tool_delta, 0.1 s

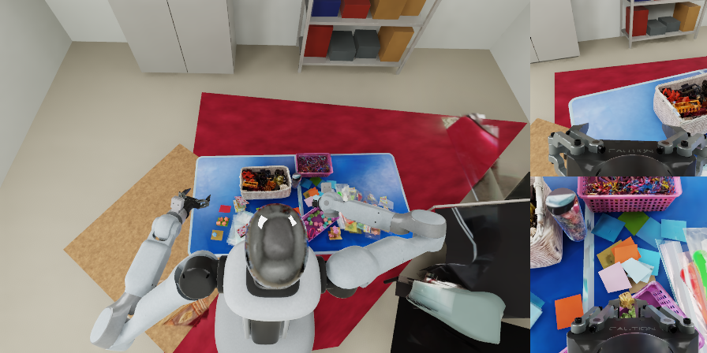R 299 1329 532, 3 94 35, 100 -2 -1, 21. L -279 1190 535, 24 59 77, 95 1 -30, 101. Camera 1432, 2 89 46, 100 -2 0

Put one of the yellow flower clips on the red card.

R502462498504501492488
